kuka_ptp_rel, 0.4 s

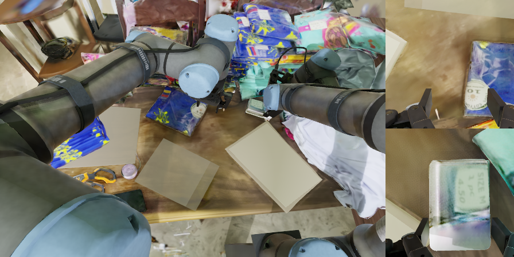R joints -91 -110 -115 -38 104 -66, 546 -392 47, 11 23 -97, 90 -43 0, 73. L joints -119 -113 -87 -70 90 -184, 489 -116 167, -1 1 -100, 44 90 0, 66. Camera 77 -3 766, 48 -8 -87, -9 -100 4

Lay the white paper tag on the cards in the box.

R: PTP_REL {A1 0.03, A2 -0.39, A3 -0.18, A4 0.71, A5 -0.03, A6 0.16}
R: GRIP(87.3)
